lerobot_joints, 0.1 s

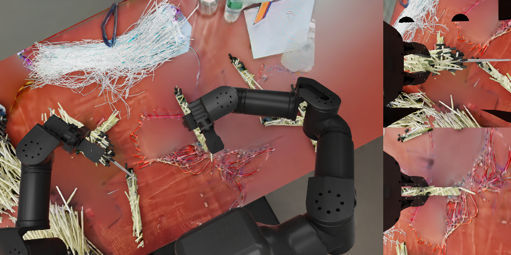R joints -51 -42 74 -94 49 -33 74, 412 -125 41, 18 -1 -98, 0 100 -1, 24. L joints -60 40 -62 -69 -41 -38 -79, 520 261 100, 16 7 -98, -43 90 0, 48. Camera 201 -15 1264, 15 -8 -99, -46 -89 0
{"right_j1.pos": -51.1, "right_j2.pos": -41.5, "right_j3.pos": 74.2, "right_j4.pos": -94.5, "right_j5.pos": 48.6, "right_j6.pos": -33.1, "right_j7.pos": 74.2, "right_grip.pos": 22, "left_j1.pos": -60.2, "left_j2.pos": 40.2, "left_j3.pos": -61.8, "left_j4.pos": -69.3, "left_j5.pos": -41.2, "left_j6.pos": -37.7, "left_j7.pos": -78.8, "left_grip.pos": 44}

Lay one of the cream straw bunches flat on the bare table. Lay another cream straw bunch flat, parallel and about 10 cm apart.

{"right_j1.pos": -50.0, "right_j2.pos": -40.6, "right_j3.pos": 74.8, "right_j4.pos": -92.4, "right_j5.pos": 50.7, "right_j6.pos": -33.2, "right_j7.pos": 72.1, "right_grip.pos": 0, "left_j1.pos": -60.2, "left_j2.pos": 40.2, "left_j3.pos": -61.8, "left_j4.pos": -69.3, "left_j5.pos": -41.2, "left_j6.pos": -37.7, "left_j7.pos": -78.8, "left_grip.pos": 4}
